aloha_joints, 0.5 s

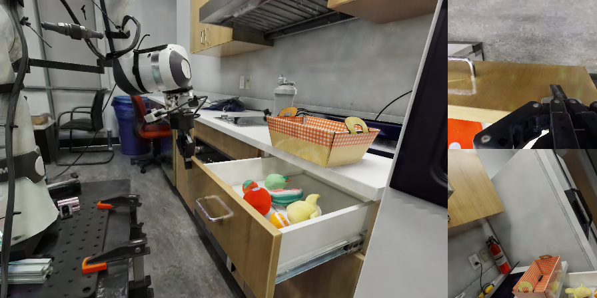R joints 6 9 18 -153 -40 158 57, 369 168 145, 10 -17 -98, -8 98 -18, 0. Camera 220 -471 388, 37 89 -27, 93 -37 5
[0.108, 0.156, 0.318, -2.663, -0.694, 2.750, 0.987, 0.00]

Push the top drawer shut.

[0.153, 0.342, 0.174, -2.460, -0.989, 2.876, 1.177, 0.00]
